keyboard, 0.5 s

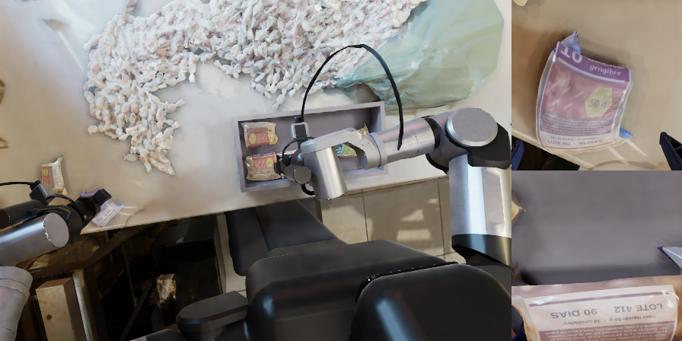R 199 885 -84, 0 100 -1, 99 0 11, 79. L -355 855 -202, 1 100 0, 72 -1 70, 100. Camera 914, 9 99 -12, 100 -9 0

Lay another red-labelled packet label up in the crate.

R> w1 z15 L> a3 f3 e6
